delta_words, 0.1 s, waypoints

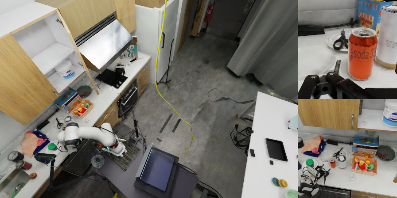R -1040 1772 736, -58 21 79, 80 0 60, 87. Camera 1871, 0 81 58, 100 0 0

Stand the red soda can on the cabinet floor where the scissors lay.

R left 8 down 4 away 12 tipaway 0
